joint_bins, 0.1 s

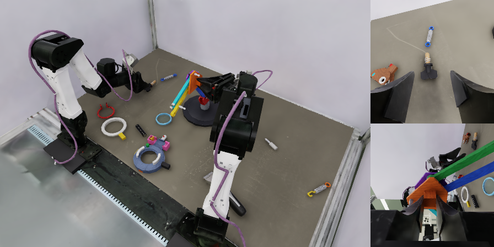R joints 18 109 60 50 -57 89, 379 -11 228, 25 97 0, 1 0 -100, 21. L joints 11 95 20 61 21 10, 390 325 78, 96 -18 -23, -20 -98 -8, 69. Camera -230 -399 776, 54 42 -73, 60 -80 -1

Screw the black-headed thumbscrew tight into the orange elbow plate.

128 128 128 128 128 128 2 129 130 129 127 128 127 200
